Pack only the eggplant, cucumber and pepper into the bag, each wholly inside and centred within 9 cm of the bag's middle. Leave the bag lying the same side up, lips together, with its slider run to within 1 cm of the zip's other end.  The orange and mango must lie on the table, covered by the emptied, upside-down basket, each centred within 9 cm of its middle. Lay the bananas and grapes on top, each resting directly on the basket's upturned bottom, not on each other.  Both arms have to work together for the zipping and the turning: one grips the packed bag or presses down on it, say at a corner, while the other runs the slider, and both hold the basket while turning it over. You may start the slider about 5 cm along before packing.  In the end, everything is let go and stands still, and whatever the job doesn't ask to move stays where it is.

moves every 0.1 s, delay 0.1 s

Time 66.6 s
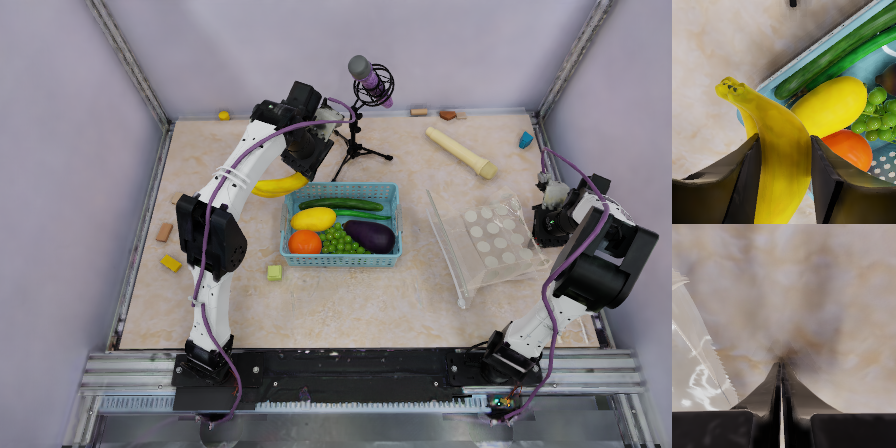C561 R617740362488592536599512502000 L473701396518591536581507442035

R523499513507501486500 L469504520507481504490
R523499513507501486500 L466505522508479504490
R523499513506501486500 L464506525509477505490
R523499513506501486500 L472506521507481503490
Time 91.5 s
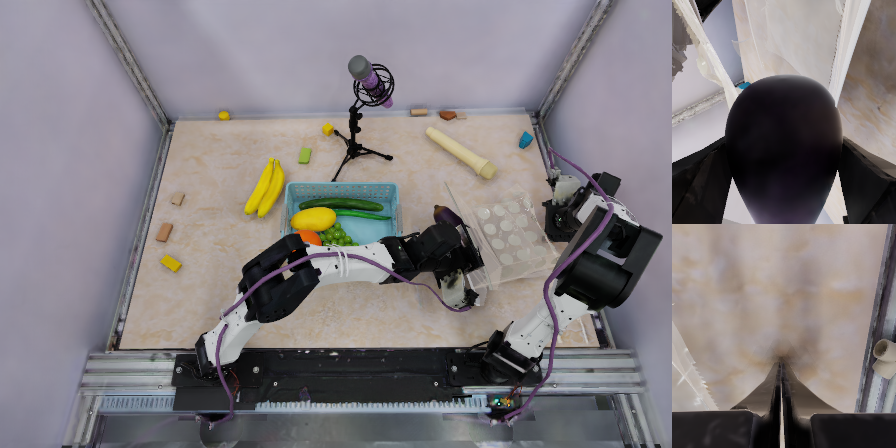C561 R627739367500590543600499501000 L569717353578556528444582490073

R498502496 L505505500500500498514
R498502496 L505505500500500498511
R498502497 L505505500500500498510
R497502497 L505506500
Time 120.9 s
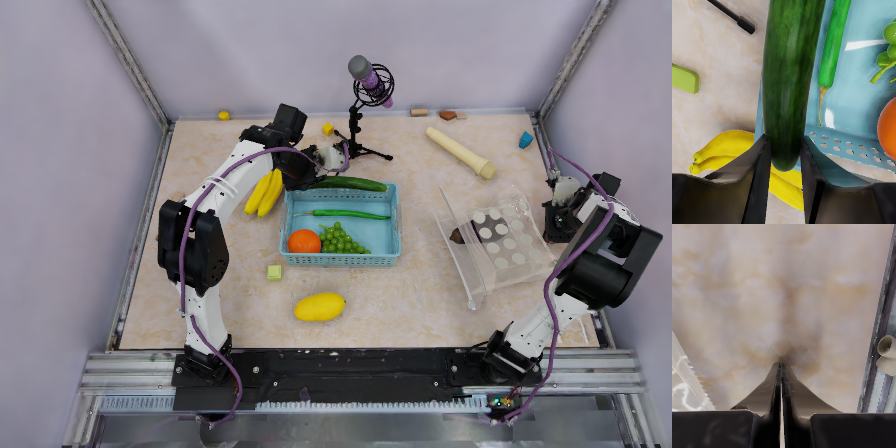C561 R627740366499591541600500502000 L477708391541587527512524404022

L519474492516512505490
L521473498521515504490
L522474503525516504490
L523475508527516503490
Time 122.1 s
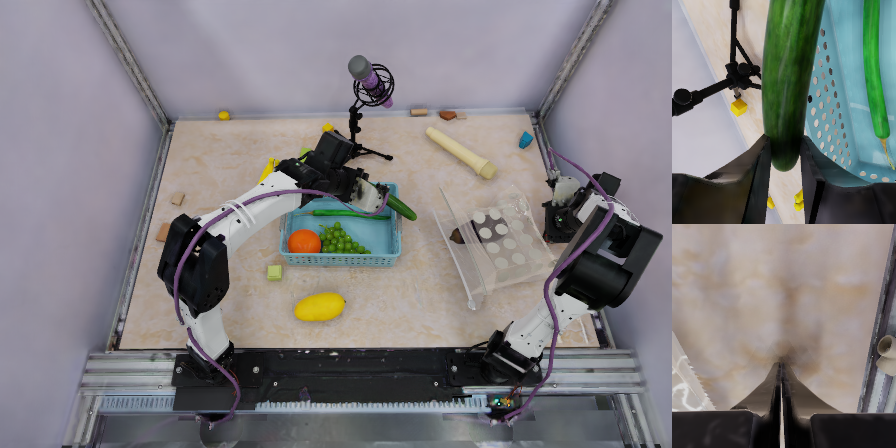C561 R627740366499591541600500502000 L501703389546575548466565432022

L529466510530517500490
L528473506526513499490
L526478502521509498490
L521479501516505497490
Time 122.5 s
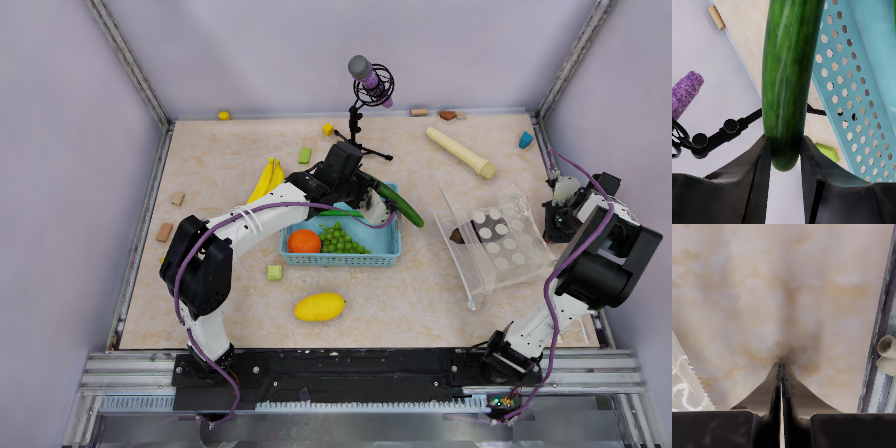C561 R627740366499591541600500502000 L510702390552567553455574450022

L517483501512503497490
L512490501509501498490
L508495501507499498490
L507500500506499499490
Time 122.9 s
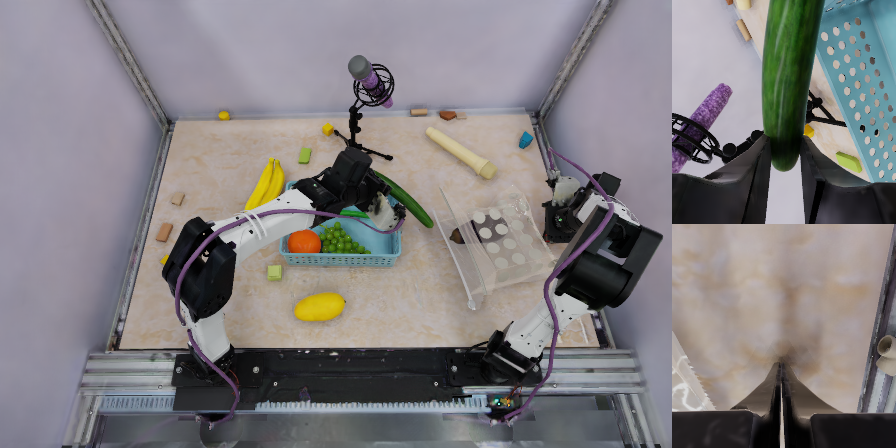C561 R627740366499591541600500502000 L515699389555562556455578457022

L506503500505499499490
L506504500504499499490
L506505501503499499490
L506505501503499499490
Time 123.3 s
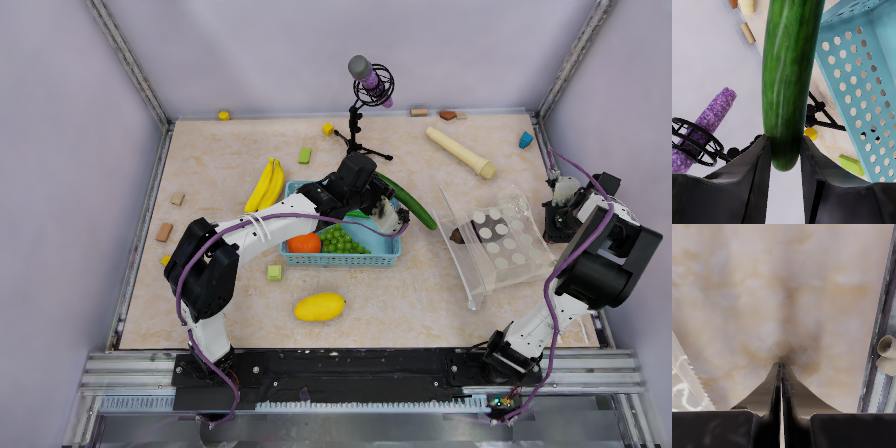C561 R627740366499591541600500502000 L517700387555561557455579459022

L504503501503499499490
L502501502503498498490
L500499503503498498490
L499499503502498498490
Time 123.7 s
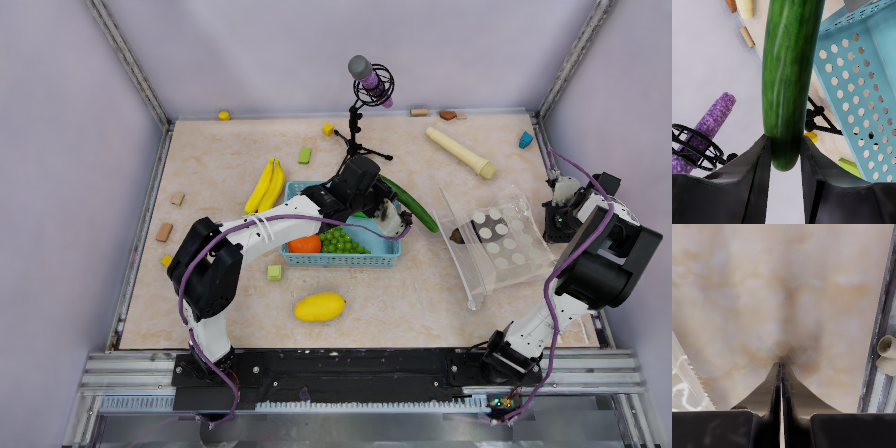C561 R627740366499591541600500502000 L518701387555561557454579459022

L499499503502498498490
L500499503502498498490
L500499502
L500499502
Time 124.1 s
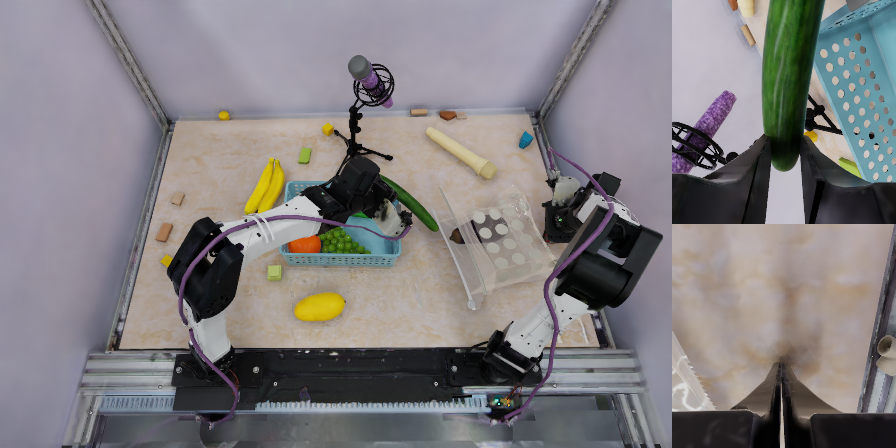C561 R627740366499591541600500502000 L518701387555560558455580459022

hold
hold
hold
hold
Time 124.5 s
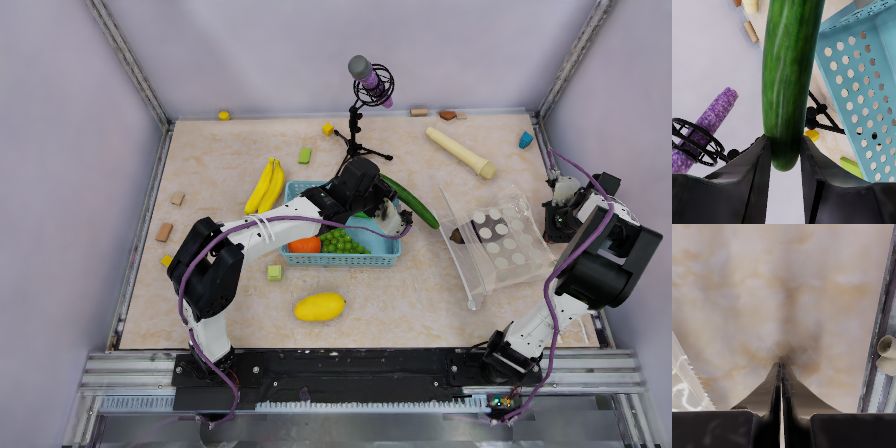C561 R627740366499591541600500502000 L518701388555559559457581460022

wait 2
L502505485497496500490
L504509471493491499490
L506512459490487499490
L504510454489484498490
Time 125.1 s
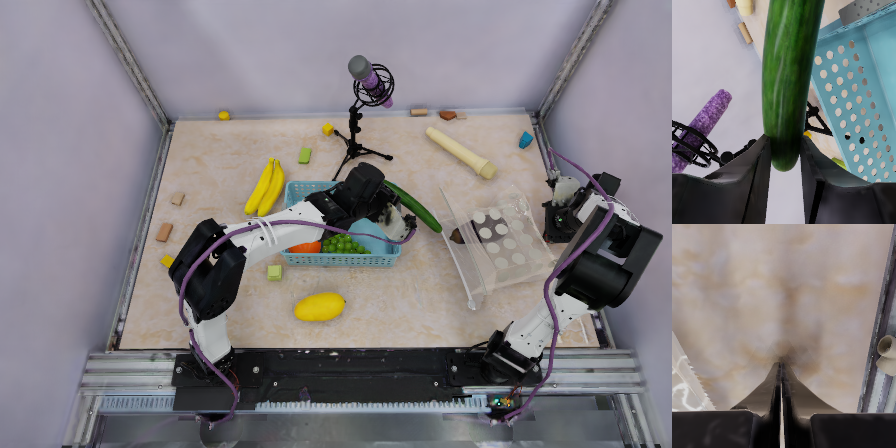C561 R627740366499591541600500502000 L521704381553561559459579455022

L507510462491485498490
L511510470493487498490
L507507483496490499490
L514510487497493499490
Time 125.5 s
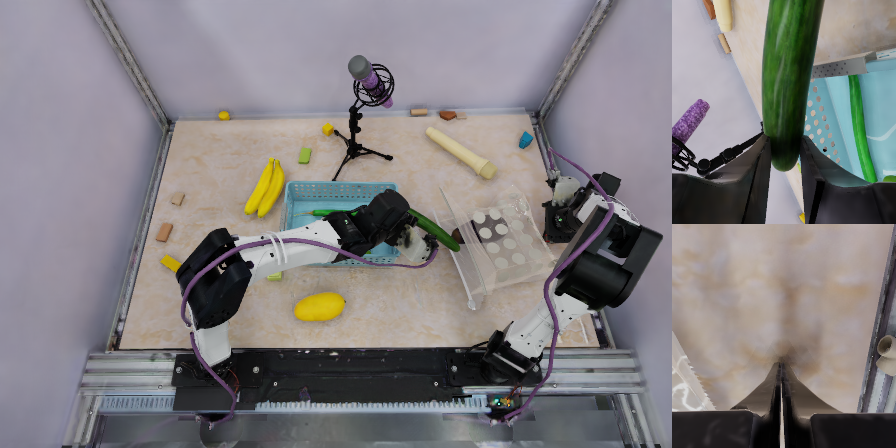C561 R627740366499591541600500502000 L527707369550564559465577446022

L521510488497494499490
L521505490498496498490
L527505486499497497490
L527507484499497496490
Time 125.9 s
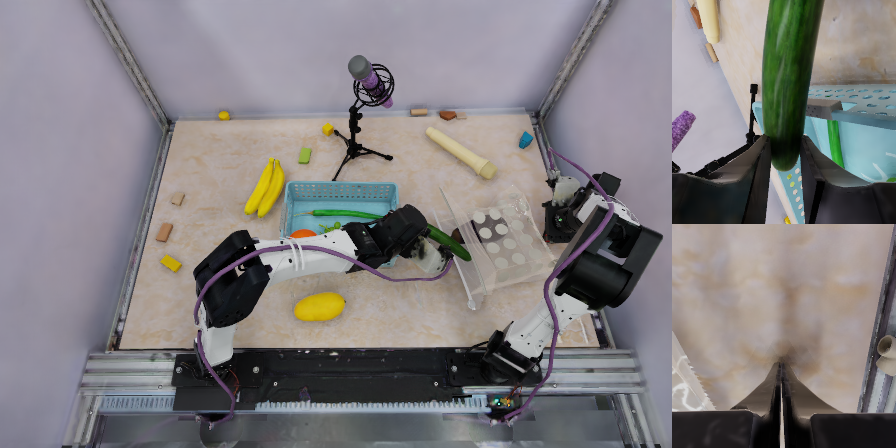C561 R627740366499591541600500502000 L533712364549565558467575443022

L524503489499497496490
L527503491504498493490
L528500494509499490490
L530498498516501487490
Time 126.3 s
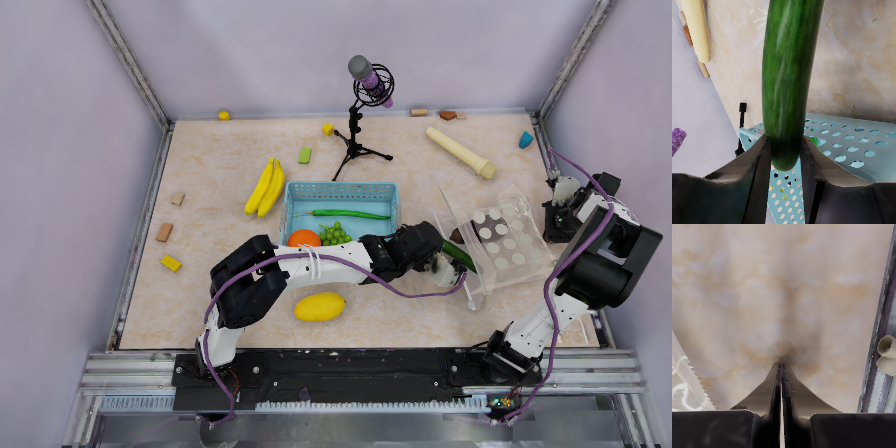C561 R627740366499591541600500502000 L541716359551563559470577444022

L529502498521503486490
L527503500525504487490
L528497504528504486490
L529490505529504484490
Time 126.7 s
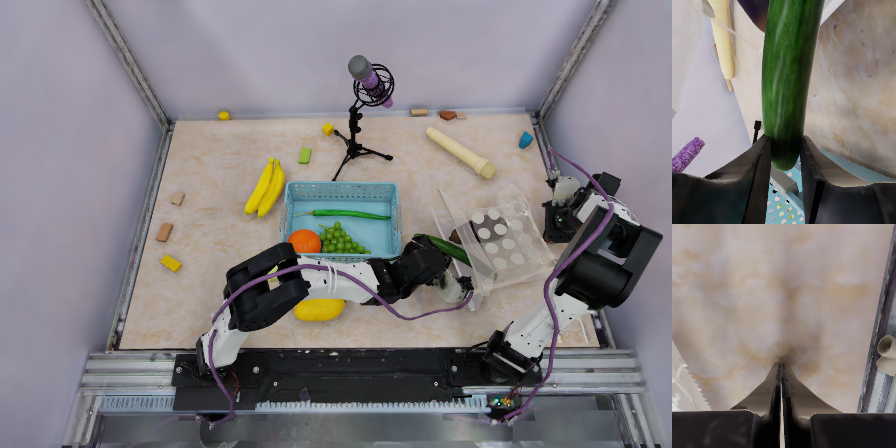C561 R627740366499591541600500502000 L549722355560547565475588459022

L529486504530504483490
L520483504523503486490
L518483503517502489490
L515482502512501492490
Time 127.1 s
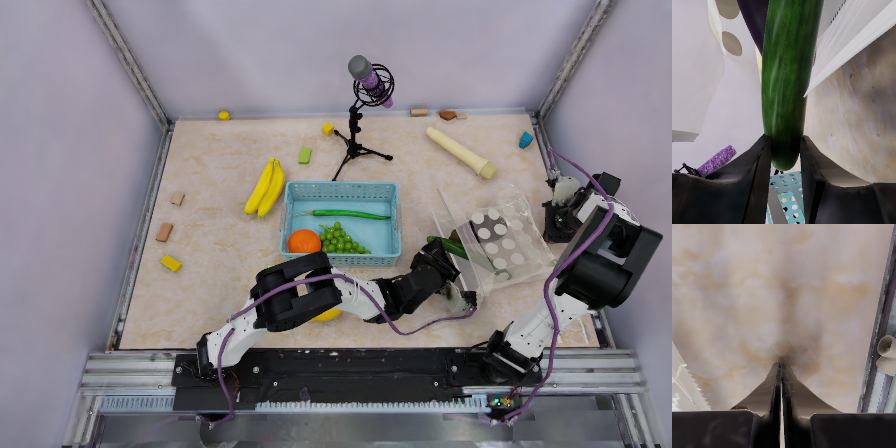C561 R627740366499591541600500502000 L556724356567525570485597479022

L516484501509500493490
L514487501507500495490
L513487501506500496490
L512488501505500496490
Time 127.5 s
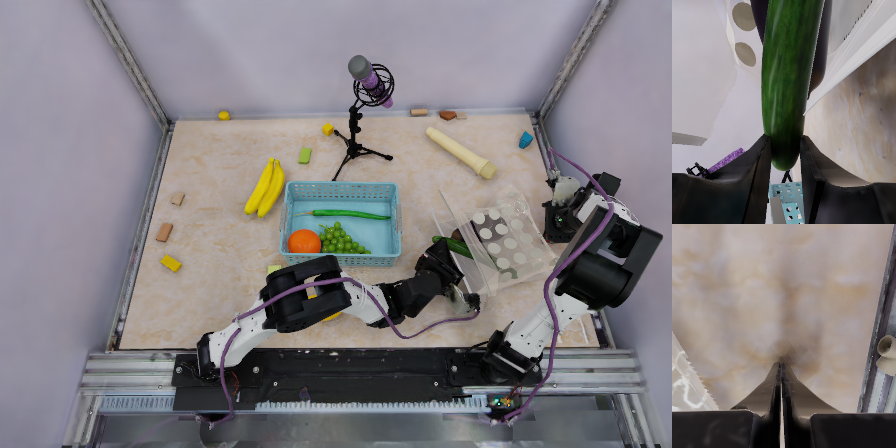C561 R627740366499591541600500502000 L559723355569519570489598484022

L514489501505500497490
L515490501505500497490
L515492500505500497490
L512493501504500498490
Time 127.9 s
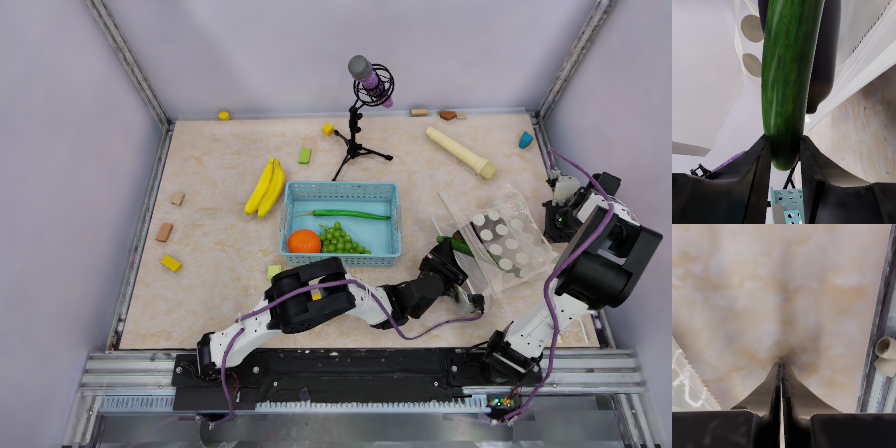C561 R627740366499591542600500502000 L562723355569515570492599486022

L508494501504500499490
L505494501503500500490
L505494501503500501522
L505495501503500501522
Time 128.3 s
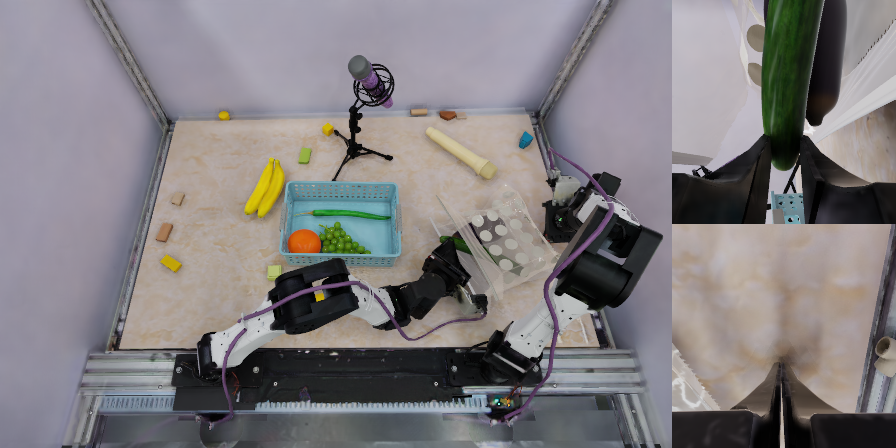C561 R627740366499591542600500502000 L563723355570514571494599487022

L505494501503500501520
L504497501
hold
hold
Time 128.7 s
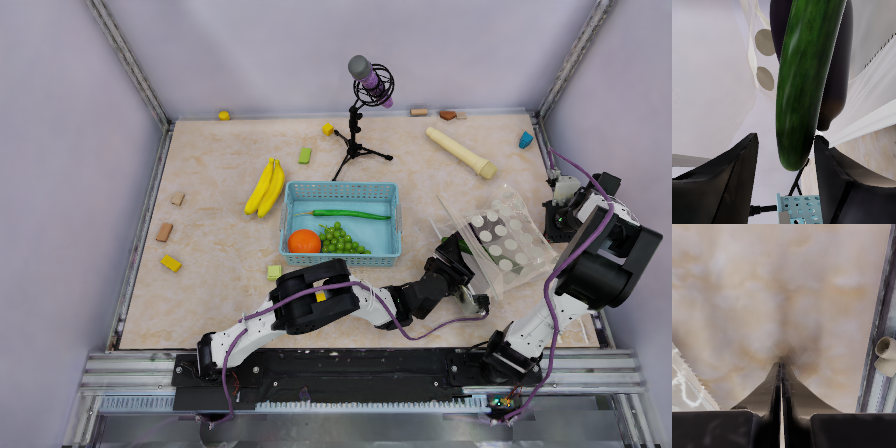C561 R627740366499591542600500502000 L564722355570513571493599489042

hold
hold
hold
hold
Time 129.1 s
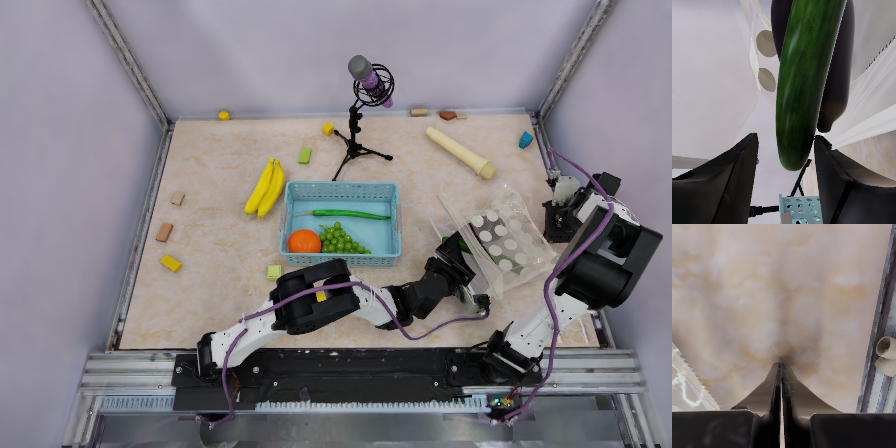C561 R627740366499591542600500502000 L564721355570512571493599490042

hold
hold
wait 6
L492498492
L484496484
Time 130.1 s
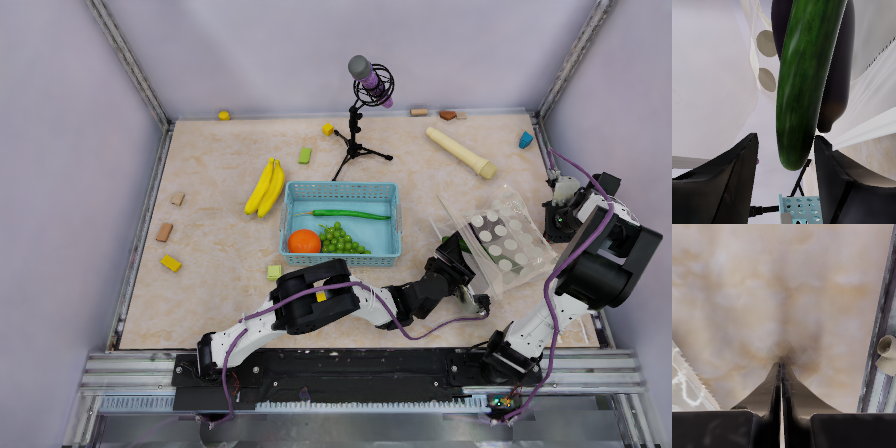C561 R627740366499591541600500502000 L564721355570512571493599490042

L475494476
L471487470
L470472465500500496500
L468459465501500493500
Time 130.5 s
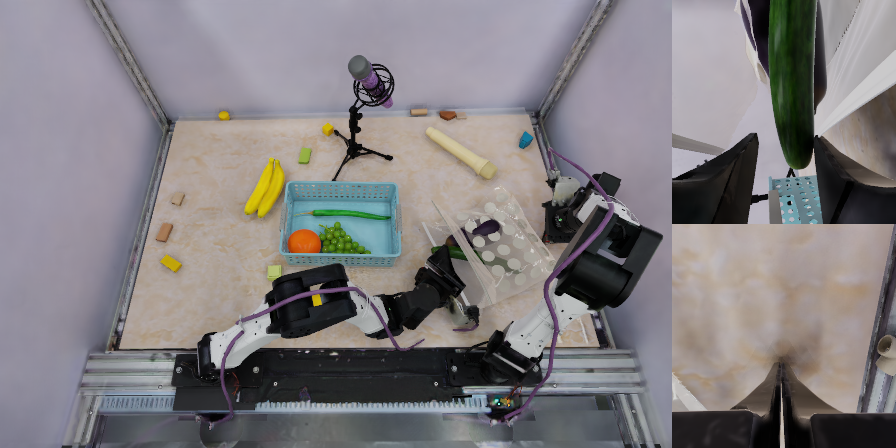C561 R627740365499591541600500502000 L556726347569518570485598489042

L465452464501499492500
L463449465500498491500
L460443489500498491488
L457439513500498493488
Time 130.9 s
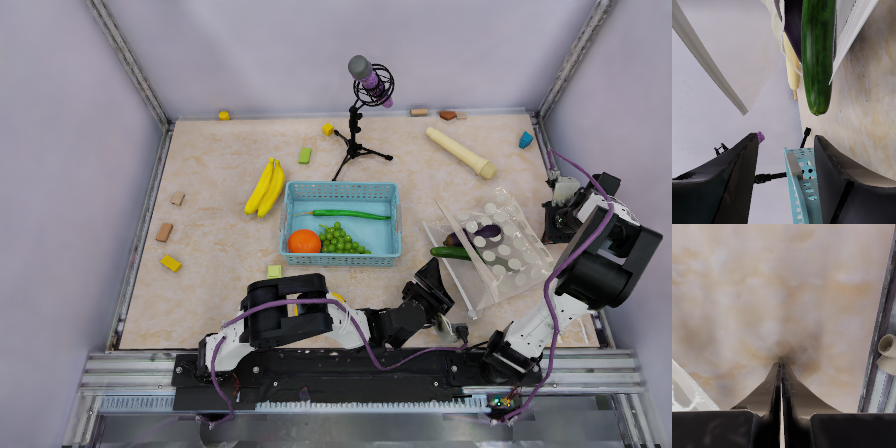C561 R627740365499591541600500502000 L547714336571515569488599490040

L450451537488497497489
L444466552477496502500
L439489555464497506500
L437510550455500510500
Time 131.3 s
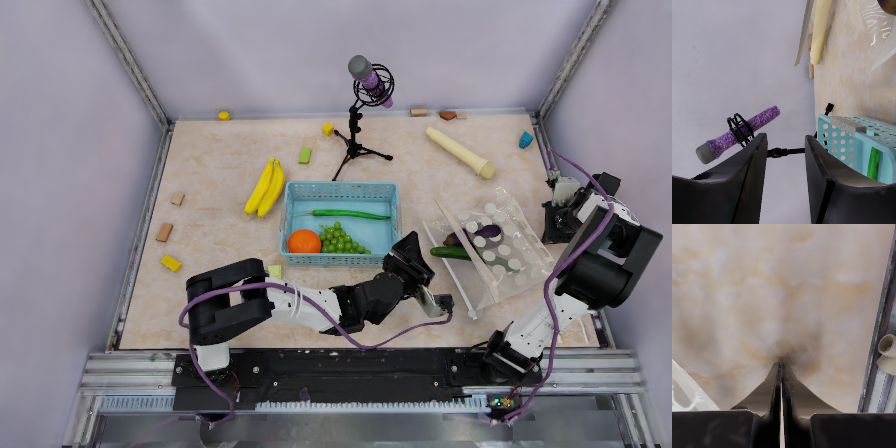C561 R627740365499591541600500502000 L531695352565519573496598478029

L440525544449502513500
L440532539445504513500
L439534532442504513500
L438532527441505512500
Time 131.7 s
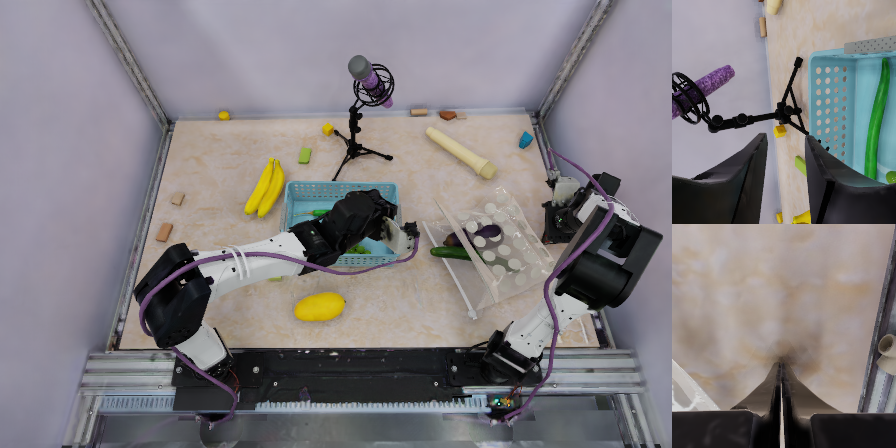C561 R627740365499591541600500502000 L512693375559551562493580441029

L442535522440505511500
L443543516437505511500
L452555501448506509500
L460559488461508506500
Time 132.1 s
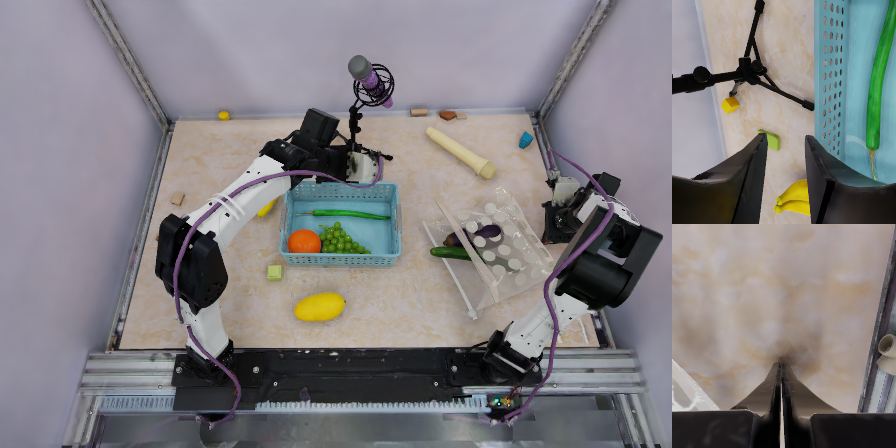C561 R627740365499591541600500502000 L494697397553577536493546412029

L470561476473509504500
L481553483484509500500
L491539488490507499500
L495528490492505498500
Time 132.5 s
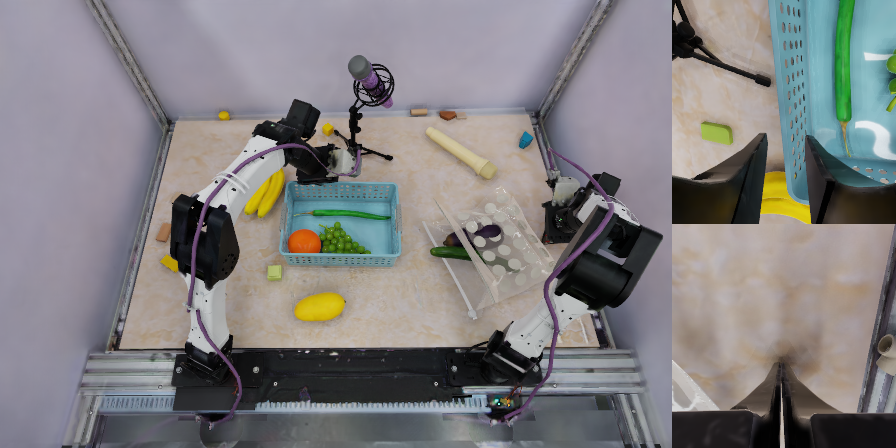C561 R627740366499591541600500502000 L485712394549585518488528405029

L501514494495504497500
L504508493496504497500
L503507492496503497500
L503507493496503497500
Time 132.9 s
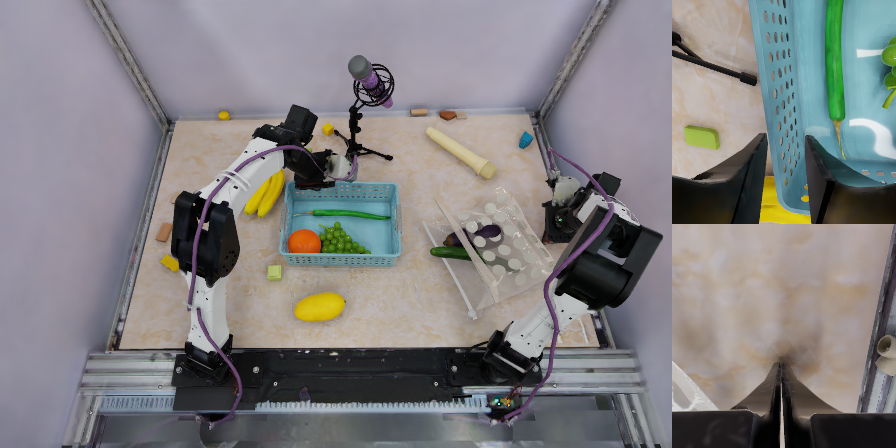C561 R627740366499591541600500502000 L484714394550585517487527405029

L502507493496503498500
L500507494497502498500
L499507495
L498505497
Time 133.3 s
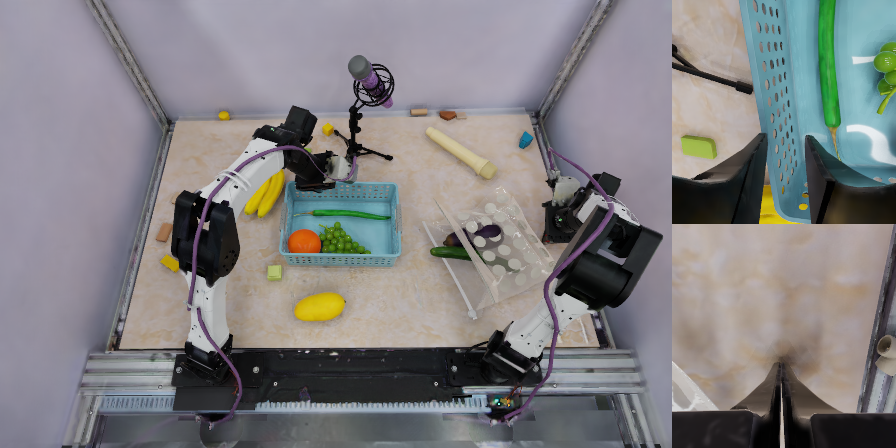C561 R627740366499591541600500502000 L485716392552584513485524404029

hold
L500497502
L500497502
L500497502
L500498502
L500498502
L500498501
L500498502
L500498501
L500498501
L500498501
L500498501
L500498501
L500498501
hold
L500512496496496501500
L500526490491492501500
L499526490491492502500
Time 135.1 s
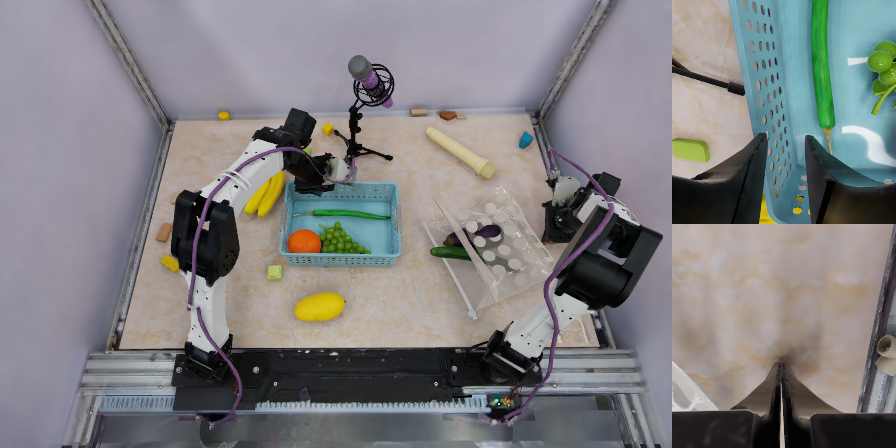C561 R627740366499591541600500502000 L485716392553584513486524404029

L499536486489491502500
L499538486489492503500
L499537487490492502500
L499535490492494502500
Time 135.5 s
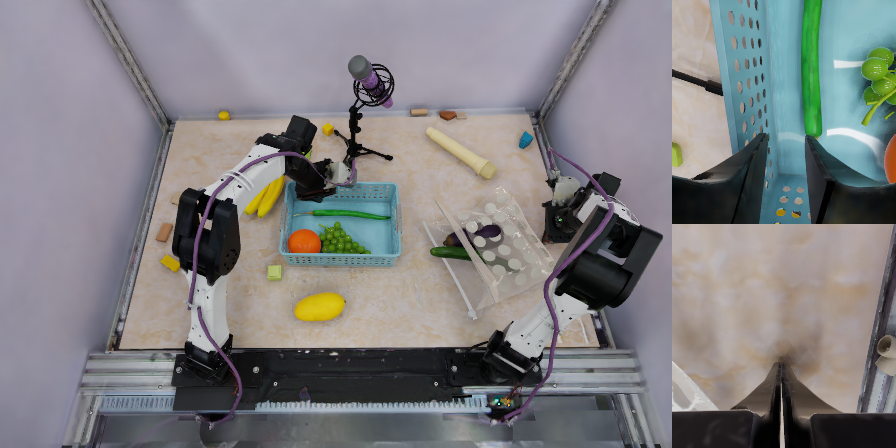C561 R627740366499591541600500502000 L484724390551585510493516401029

L499531492494496502500
L500527494496497502500
L500525494497498502500
L499523494497499502500
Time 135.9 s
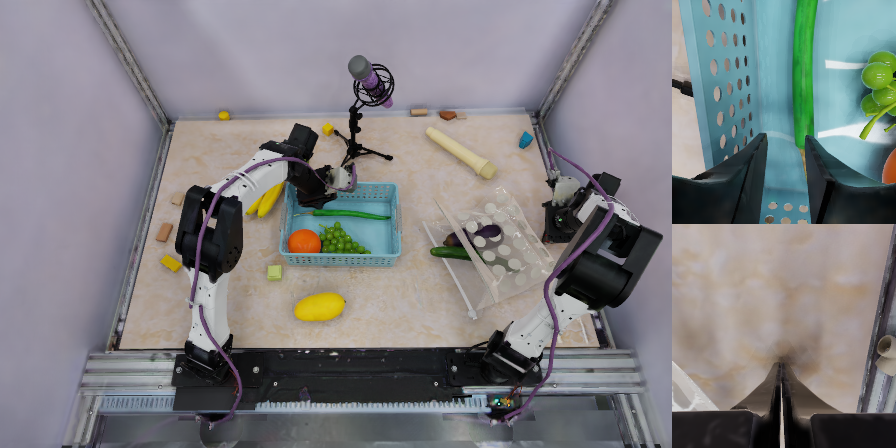C561 R627740366499591541600500502000 L484729390551585509496513401029

L499522493497499502500
L499522493497499502500
L499523492497499502500
L499521492496499502500
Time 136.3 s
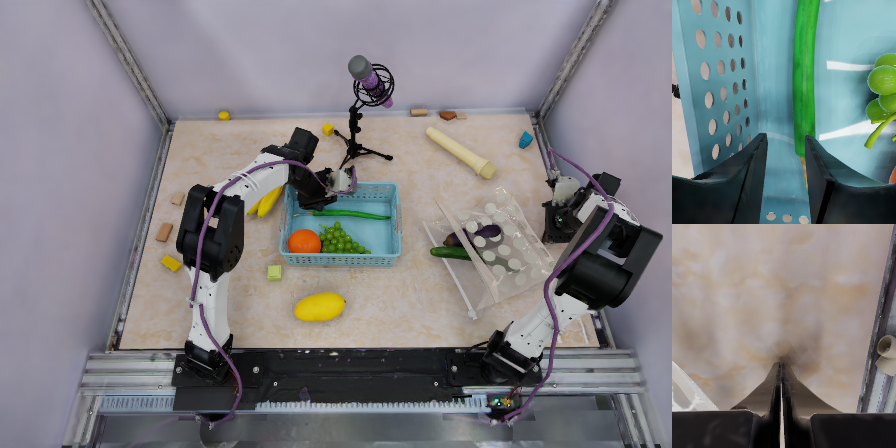C561 R627740366499591541600500502000 L484732390551585510496514401029

L499518493496499502500
L499515493496499502500
L499513492497499502500
L499511492497499502500
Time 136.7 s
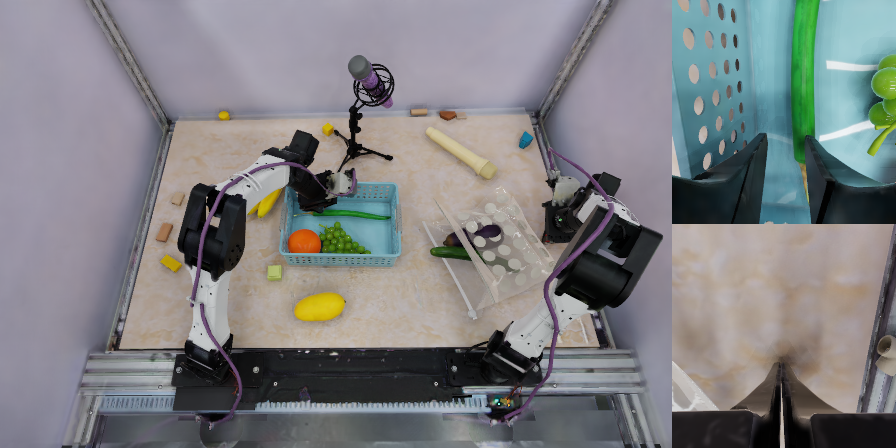C561 R627740366499591541600500502000 L485734390551585510496514401029

L499512492497499502500
L498511491496499502500
L498510492497500502500
L498509492497500502500
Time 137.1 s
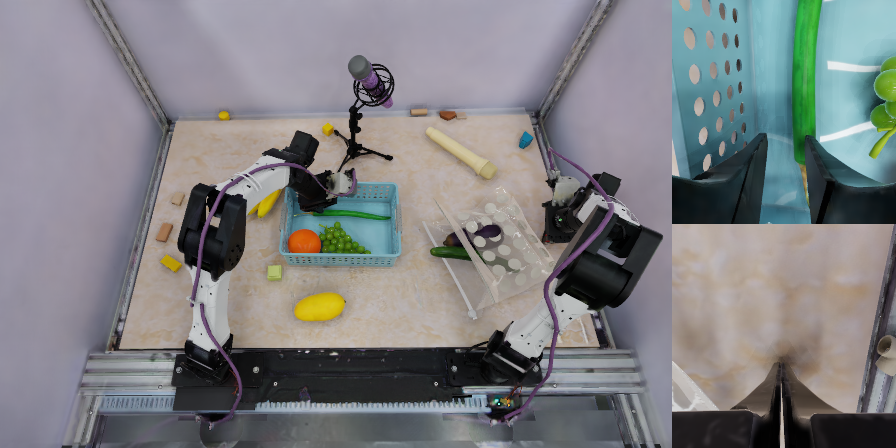C561 R627740366499591541600500502000 L485734390551585510497514401029

L498509492497500503500
L498504491497500503500
L498499490497500502500
L498494490497500502500
L498489489497500503500
L498490489497500503500
L498490489497501503500
L498493492
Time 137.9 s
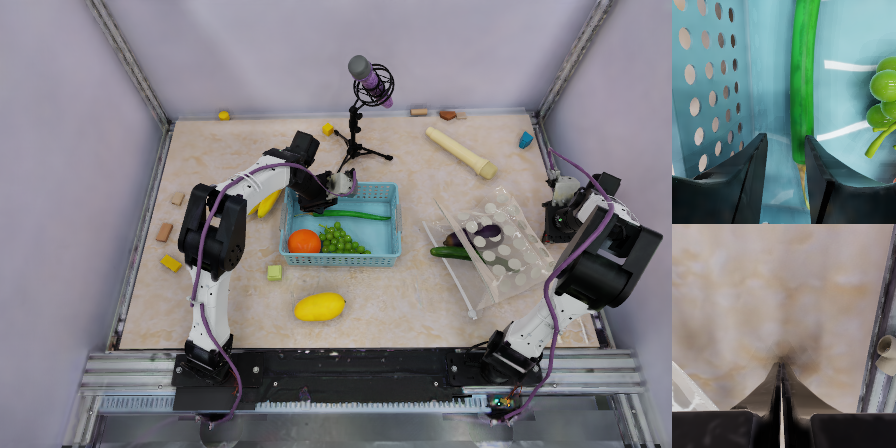C561 R627740366499591541600500502000 L485734389551586509497512401029

L498496493
L498498495
L498501495
L498501495
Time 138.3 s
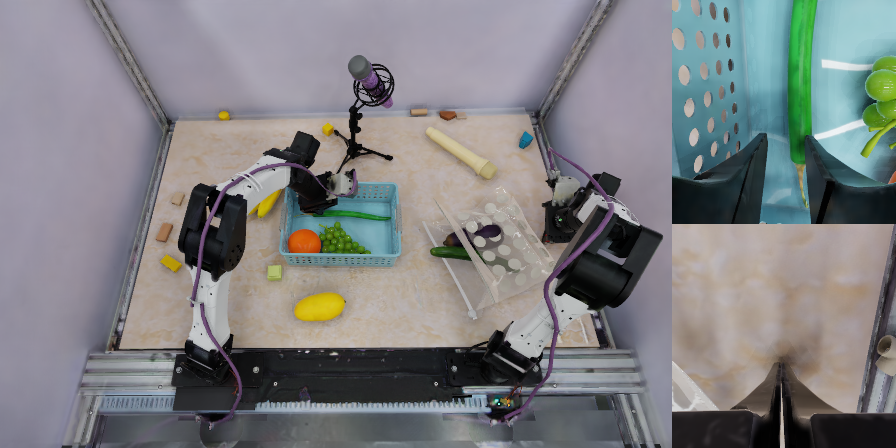C561 R627740366499591541600500502000 L485734389551586509497512401029

L498504495
L498507495
L498509495
L498509495
L498508495
L498508495
L498508495
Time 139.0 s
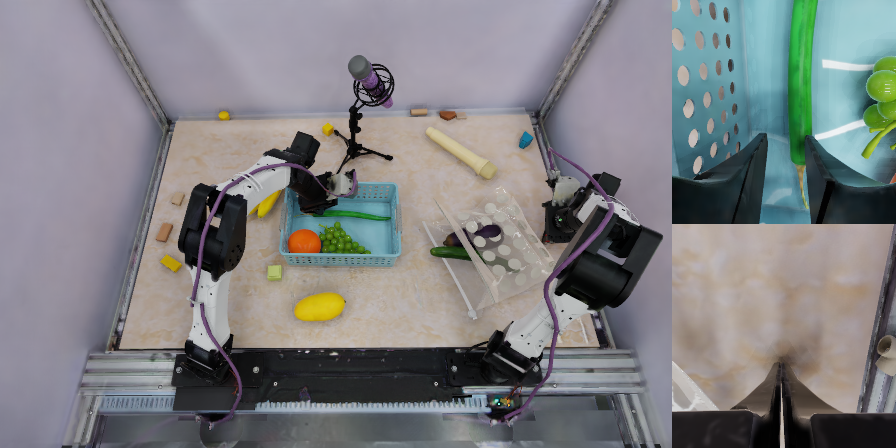C561 R627740366499591541600500502000 L485734389551586509497512401029

L498508495
L498508495
L498508495
L498508495
L498498492499500501508
L498489490498500501508
L498489490498500501506
L498490490
L499489492
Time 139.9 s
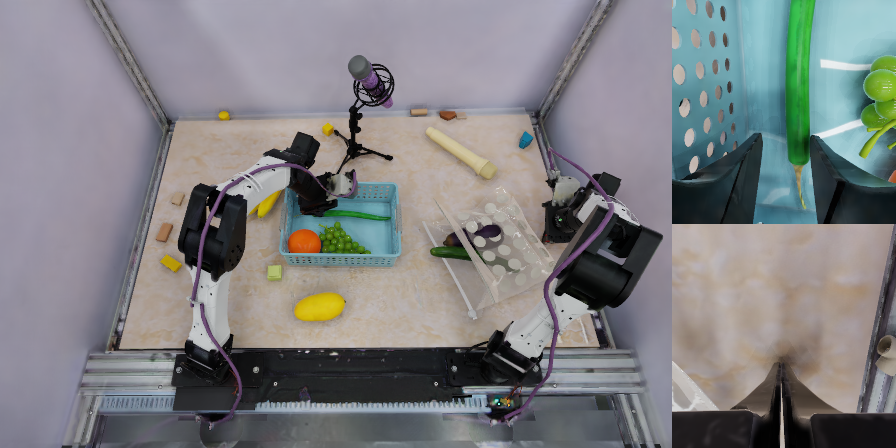C561 R627740366499591541600500502000 L484735388550586508498511401036

L500489494
L500489494
L500488495
L500488496
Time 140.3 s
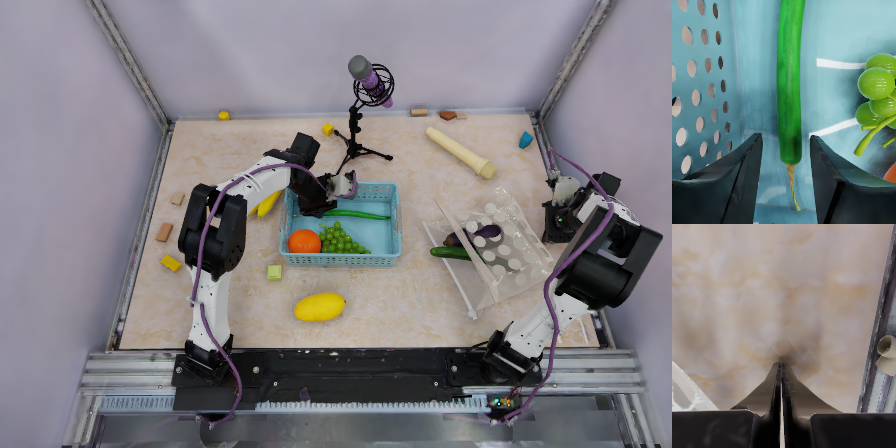C561 R627740366499591541600500502000 L484735387550587507497509400036

L500488498
L500488500
L501491502
L501496502
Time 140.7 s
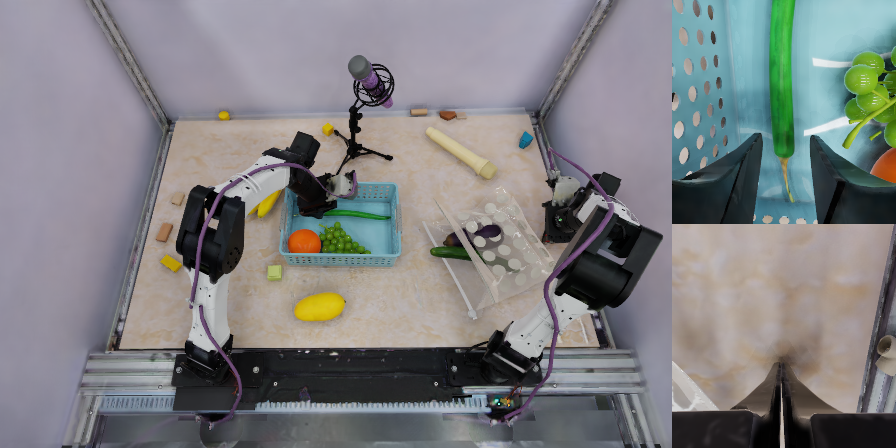C561 R627740366499591541600500502000 L484732386550586507497510401036

hold
L500502501
L501502502
L501502502
L501502502
L501502502
L501502502
L501502501
L500502501
L500503501
L500502501
L500502501
L500503500
L500503500
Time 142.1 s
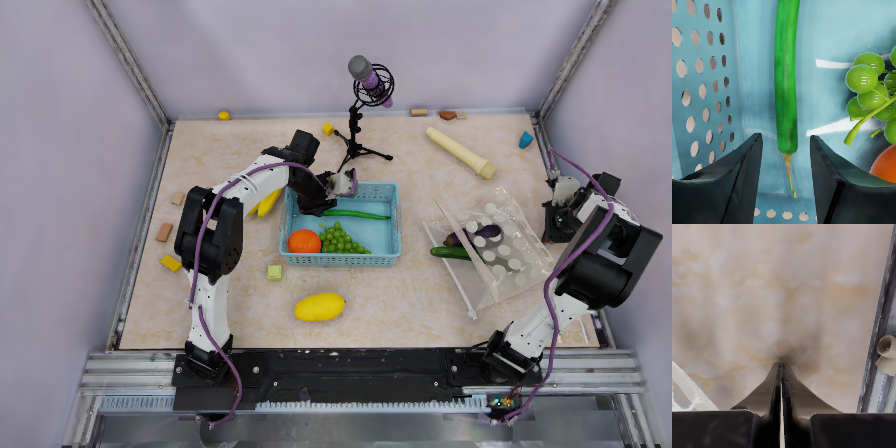C561 R627740366499591541600500502000 L484731386550586508497511401036

L500503500
L500503500
L500507500
L500510501
L500512501
L500512501
L499513500
L499514498
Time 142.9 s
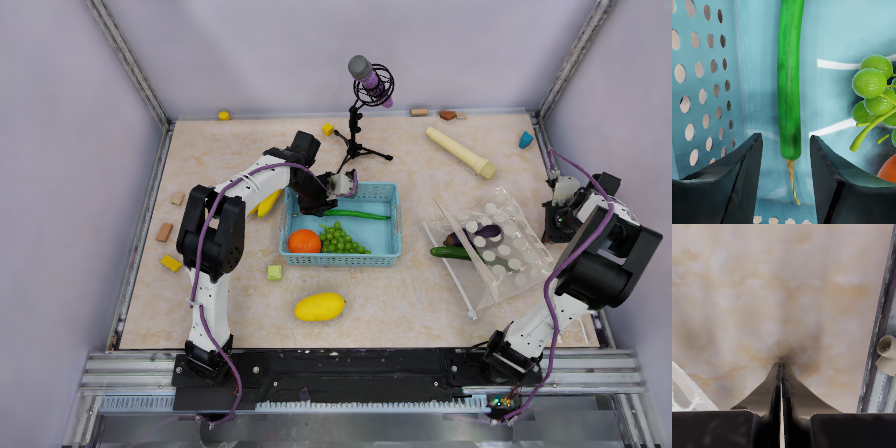C561 R627740366499591541600500502000 L485733388550586508497511401036

L498514497
L497513496
L497510497
L498508496
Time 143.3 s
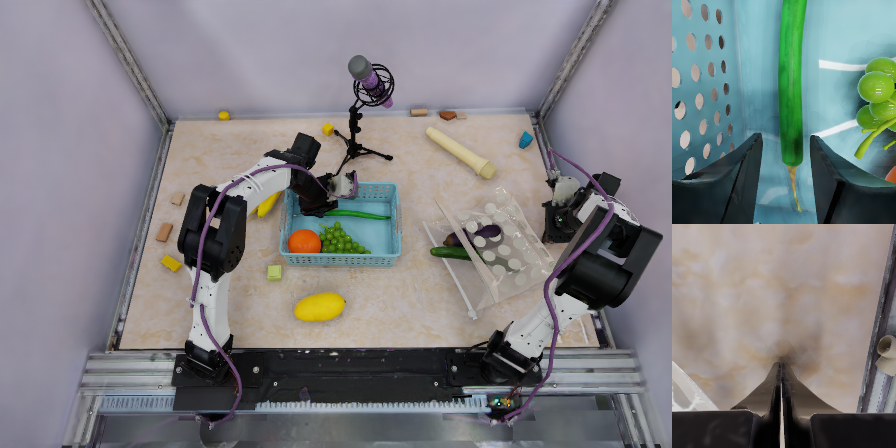C561 R627740366499591541600500502000 L485734388550586509497512401036

L497508496
L497508496
L497508496
L498507496
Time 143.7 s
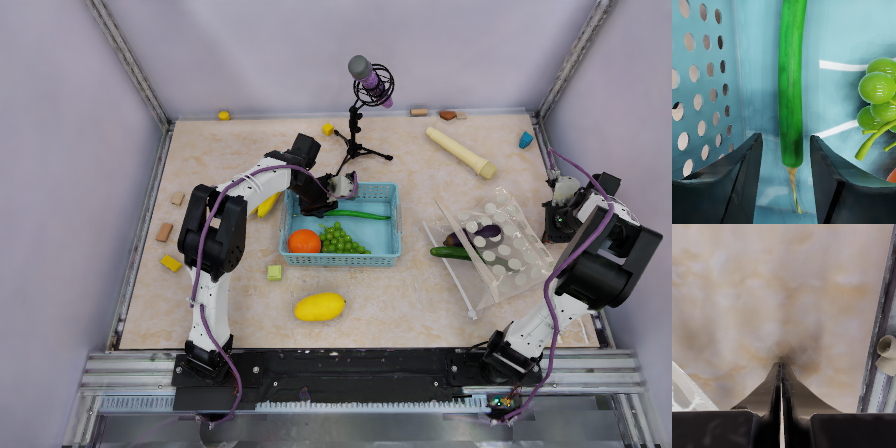C561 R627740366499591541600500502000 L485735387550586508497511401036

L498504498
hold
hold
hold
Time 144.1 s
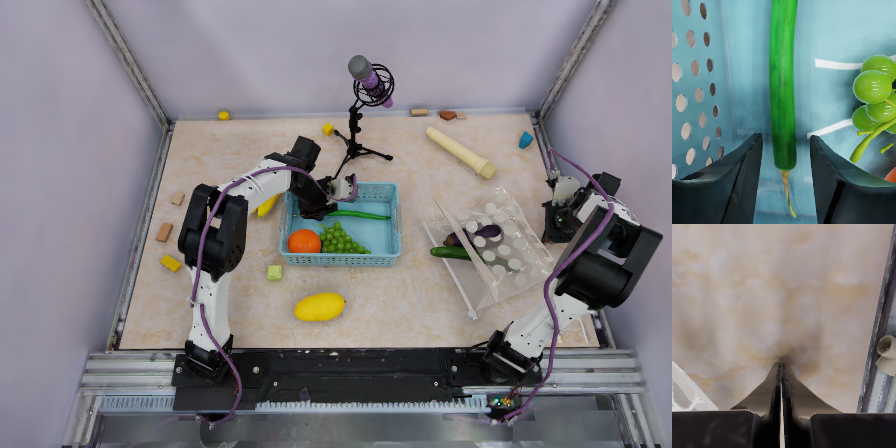C561 R627740366499591541600500502000 L484737387550586508497510401036

hold
L500499500500501500464
L500499500500501500464
L500499500500501500478
L500499500500500500488
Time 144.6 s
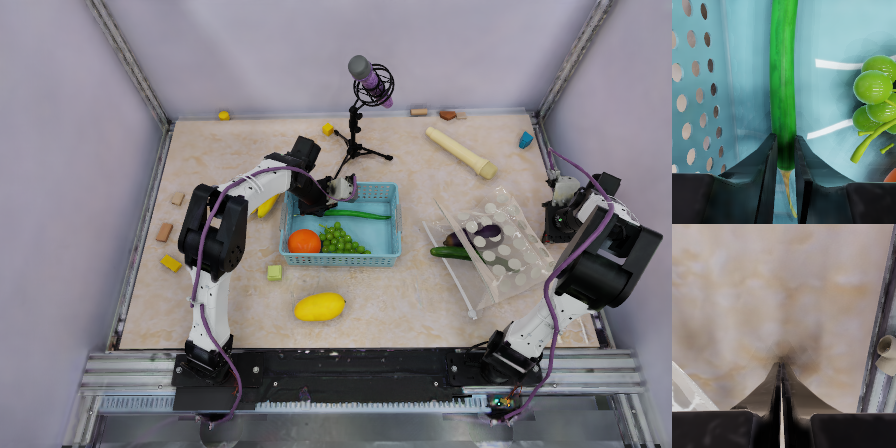C561 R627740366499591541600500502000 L484737387550586508497510401013

L501499500500500500488
L501499500500500500488
L500499500
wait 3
L500487499
L500475497
L501457495
L503441494
L505427491
